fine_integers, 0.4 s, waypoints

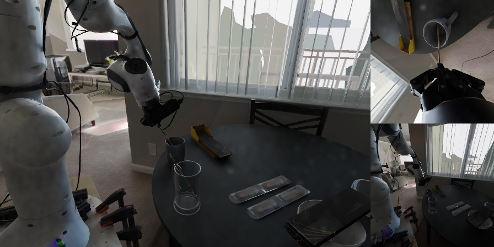R 443 295 179, 40 40 -83, -91 4 -42, 5. Camera 52 -504 562, 51 76 -39, 83 -56 1
44344,29465,17889,-18418,17548,-247,472

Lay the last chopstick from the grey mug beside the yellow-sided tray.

39553,34755,31810,-17434,18539,438,16
